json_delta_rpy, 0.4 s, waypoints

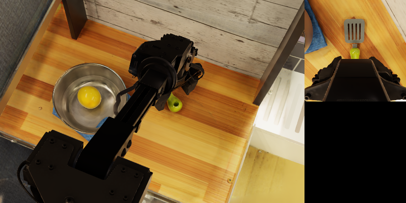R 345 -12 36, 1 0 -100, 80 -60 1, 43. Camera 73 -84 768, 32 12 -94, 36 -93 0

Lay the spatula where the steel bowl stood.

{"arm": {"position": {"x": -0.8, "y": -0.5, "z": -17.8}, "rotation": {"roll": -0.2, "pitch": 0.4, "yaw": 0.5}, "grip": 0.88}}
